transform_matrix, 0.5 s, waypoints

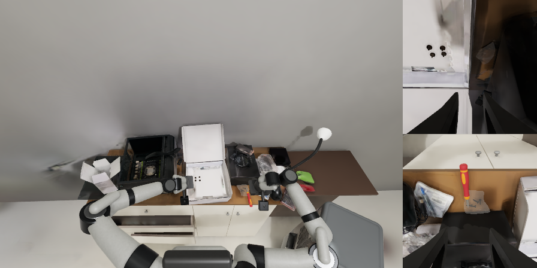R 347 -277 199, 15 3 -99, -1 100 3, 41. L 415 101 169, 48 5 -88, -11 99 0, 24. Camera -73 -32 1127, 66 4 -75, 2 -100 -3
right matrix: -0.989 -0.013 0.146 0.347 -0.009 1.000 0.028 -0.277 -0.146 0.027 -0.989 0.199; gripper: 0.041
left matrix: -0.870 -0.108 0.482 0.415 -0.097 0.994 0.049 0.101 -0.484 -0.004 -0.875 0.169; gripper: 0.024

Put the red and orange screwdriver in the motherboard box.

right matrix: -0.998 -0.069 -0.004 0.377 -0.069 0.998 -0.002 -0.277 0.004 -0.002 -1.000 0.072; gripper: 0.038
left matrix: -0.759 -0.096 0.644 0.340 -0.076 0.995 0.059 0.177 -0.647 -0.004 -0.762 0.226
